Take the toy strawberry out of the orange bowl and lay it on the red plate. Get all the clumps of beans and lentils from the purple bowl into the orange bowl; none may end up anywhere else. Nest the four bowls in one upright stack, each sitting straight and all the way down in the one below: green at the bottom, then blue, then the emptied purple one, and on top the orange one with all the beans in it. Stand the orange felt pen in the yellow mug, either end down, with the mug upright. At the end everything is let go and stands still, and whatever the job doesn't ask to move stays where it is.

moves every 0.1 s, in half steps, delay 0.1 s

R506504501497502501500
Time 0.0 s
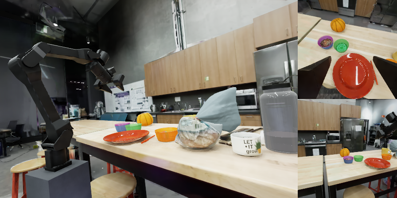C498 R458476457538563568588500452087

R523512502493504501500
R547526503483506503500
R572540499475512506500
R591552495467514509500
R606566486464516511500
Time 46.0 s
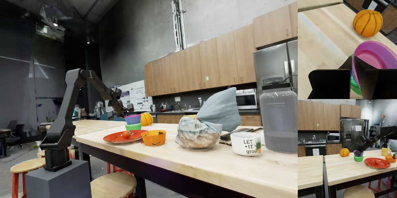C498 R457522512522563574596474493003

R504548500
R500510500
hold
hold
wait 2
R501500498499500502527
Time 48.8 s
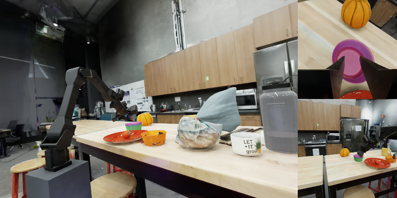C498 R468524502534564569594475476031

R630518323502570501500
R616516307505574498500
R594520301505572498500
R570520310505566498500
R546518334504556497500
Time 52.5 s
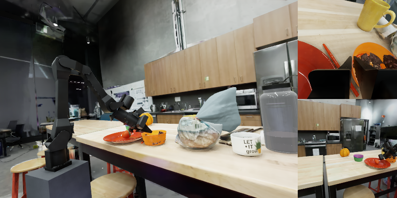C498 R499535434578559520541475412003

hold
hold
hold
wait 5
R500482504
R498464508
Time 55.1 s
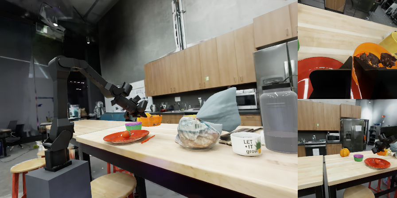C498 R492518464566560545569475433002

R355490717499416497498
R343496691499422497498
R359498643500436496499
R404500585501460498498
R460502532500484500499
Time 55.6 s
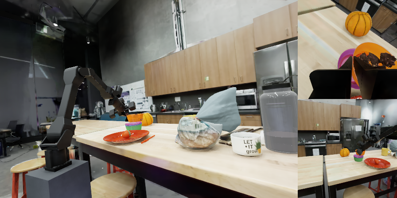C498 R459517510526560576596474488002

R495502506
R504502497
hold
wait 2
R500522500
R499560497503500499499
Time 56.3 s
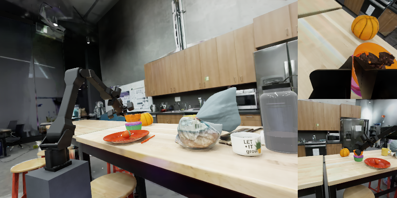C498 R457517513523560577596474492002

R500570496
R499542497
R500508500
hold
hold
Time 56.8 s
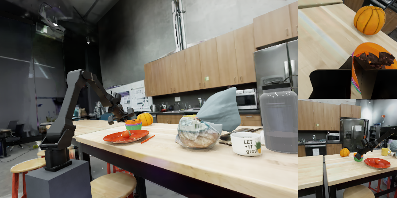C498 R456527512523559577596474492002

hold
R500498500500500500518
R500500500500502500518
R500498500500500500514
hold
R504476497
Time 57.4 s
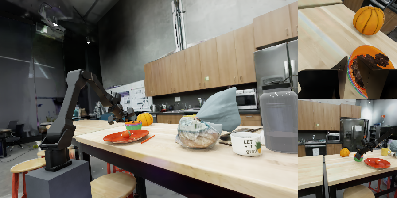C498 R457527512523559577596474491019

R505458494497502501500
R511452490
R516460485497502501500
R510480487
R502492496
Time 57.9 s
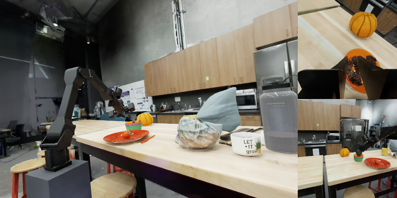C498 R459518510524560576596474490019

hold
hold
R511506492498502499500
R540516462493506501500
R577524421485512504500
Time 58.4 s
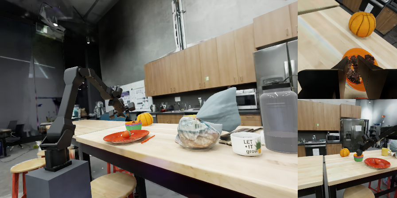C498 R461518508525561575596474490019

R607532382480518508500
R613540350476522513500
R606544322476526517500
R587546307477528520500
R564544305482526525500
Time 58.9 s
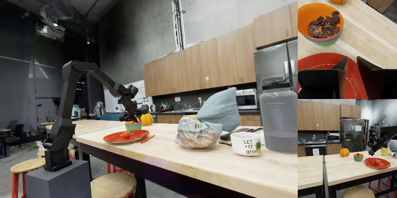C498 R485526473529576558595482476019

R537540314485526526500
R513532333491524524500
R496526363494522522500
R490520400496516518500
R492510443498510510500
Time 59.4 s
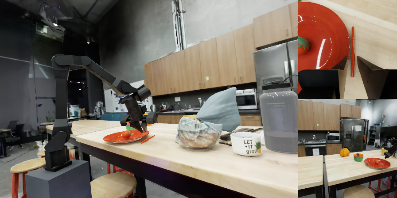C498 R491534432523586545590498457019

R494504480
R497500496
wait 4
R501504498
R500508500
R502508501
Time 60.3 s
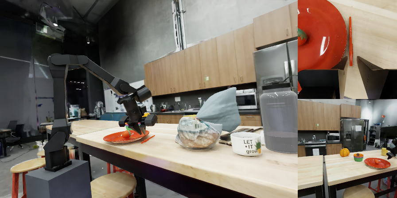C498 R489535427522587544589500454019

R501510503
R500510500
R498510499
R500510500
R500512500
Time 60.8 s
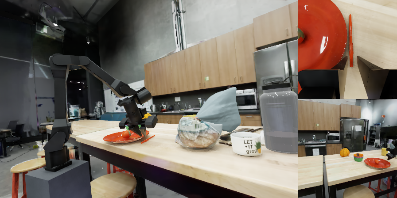C498 R489537427522587544589500454019

R502510501
R500510500
R500510500
R500510500
R500510500
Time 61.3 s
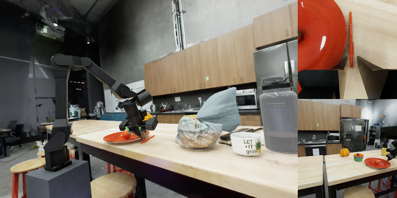C498 R490539427522587544589500454019

R500510500
R500510500
R500510500
R500510500
R499510502500498500500
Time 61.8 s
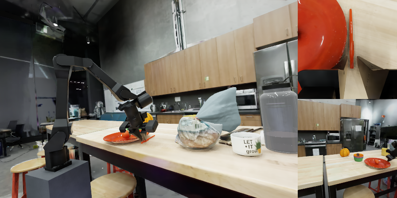C498 R490542427522587544589500454019

R499512502
R500510500
R500506500
hold
hold
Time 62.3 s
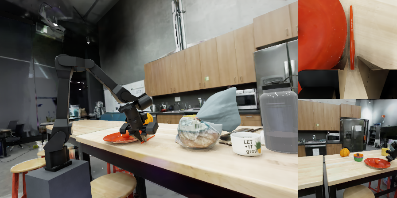C498 R490544427522587544589501455019

hold
hold
R500500500500500500481
R498500499500500500481
R500500500500500500492
R500500500500500500493
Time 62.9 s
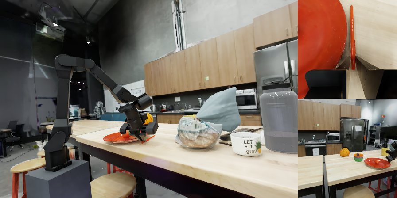C498 R490544427522587544589501455008

R499500502500498500493
hold
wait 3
R504476500499498497493
R509452500498496495493
R527442504493486486493
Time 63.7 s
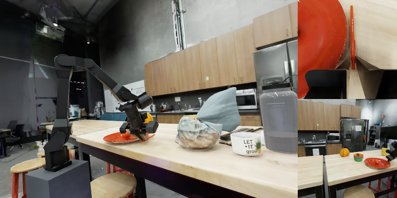C498 R490541427522587544590500456008

R542444504489480477493
R551450504486476473493
R551456504486476473493
R552458502484476473493
R549458503484476473493
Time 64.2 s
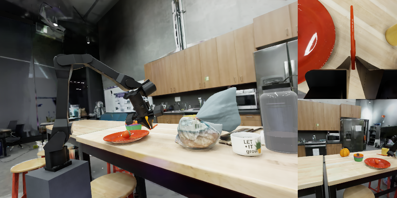C498 R502528429531586541594479474008

R550458502482478474493
R549458503482476474493
R548458501481476475493
R548458501481478475493
R547462500479478474493
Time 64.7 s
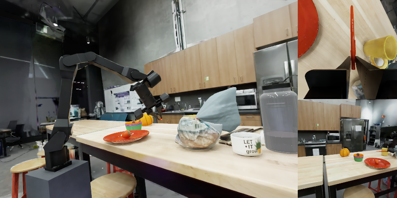C498 R514517430541584536590456499008

R547460500479478474493
R547462500479478474493
R547460500479480474493
R545462499476480475493
R544460501476480475493
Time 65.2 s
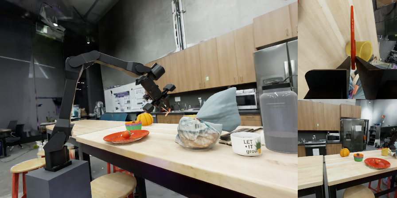C498 R526507430552580531576440525008

R543464498474480476493
R541466497474480476493
R539464496473482478493
R539464496473482478493
R538466494473482478493
